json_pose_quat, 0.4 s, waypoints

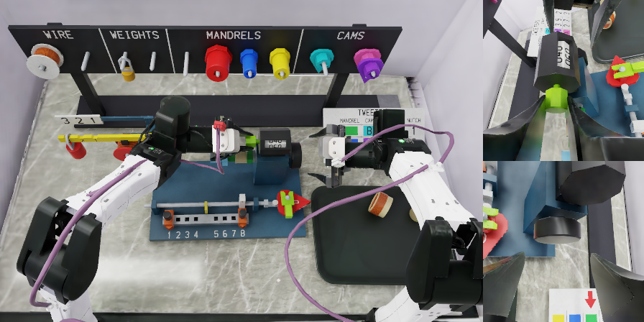R 402 -196 150, 24 87 -44, 88 1 48, 85. L 409 -41 204, 9 -98 -17, -92 -1 -40, 26. Camera -24 5 951, 46 -3 -89, -2 -100 3
{"right": {"position": [0.402, -0.196, 0.150], "rotation": [0.191, -0.503, -0.683, -0.494], "gripper": 0.085}, "left": {"position": [0.409, -0.041, 0.204], "rotation": [0.327, 0.446, -0.622, 0.554], "gripper": 0.026}}

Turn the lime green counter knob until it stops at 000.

{"right": {"rotation": [0.191, -0.502, -0.683, -0.495], "gripper": 0.086}, "left": {"position": [0.409, -0.040, 0.222], "rotation": [0.125, 0.262, -0.686, 0.667], "gripper": 0.000}}
